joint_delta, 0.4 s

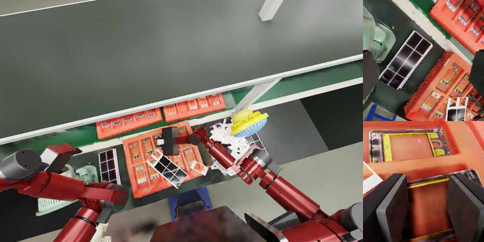R joints 147 -109 -117 -32 45 57 -63, 443 86 72, 24 66 -71, 97 -18 16, 31. L joints -138 -113 88 -113 36 142 -23, 419 430 299, 27 1 -96, 64 -75 17, 78. Camera 275 -8 904, 30 -8 -95, -25 -97 0

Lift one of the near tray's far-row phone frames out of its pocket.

R499505496483498481487507
